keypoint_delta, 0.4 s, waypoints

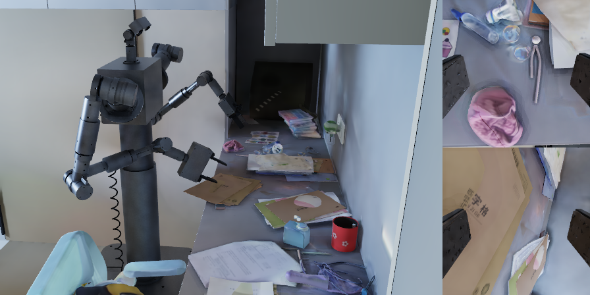R -11 779 1831, 82 50 28, 47 -87 16, 77. L 104 697 2271, 59 81 -8, -13 0 -99, 78. Camera 860, 0 34 94, 100 0 0

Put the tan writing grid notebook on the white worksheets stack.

R477515464515490505502474507 L502499500
